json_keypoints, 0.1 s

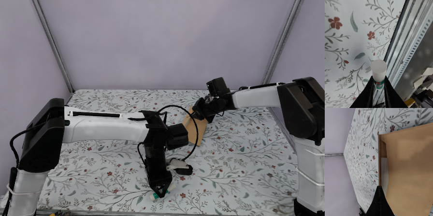R 452 -126 71, 41 57 -71, -29 -66 -69, 1. L 99 12 66, -36 -10 -93, -89 -28 37, 18. Camera -175 -7 646, 76 2 -65, 2 -100 -2
{"right": {"points": [403.3, -194.0, 157.2, 455.1, -118.8, 78.6, 449.0, -132.5, 64.2]}, "left": {"points": [142.4, 24.9, 177.5, 82.3, 7.1, 73.4, 116.1, 17.6, 59.1]}}

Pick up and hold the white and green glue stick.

{"right": {"points": [408.7, -225.5, 175.8, 466.3, -148.0, 103.9, 461.2, -160.5, 89.1]}, "left": {"points": [162.0, 14.7, 193.0, 105.3, -19.6, 92.4, 122.0, -13.8, 83.0]}}
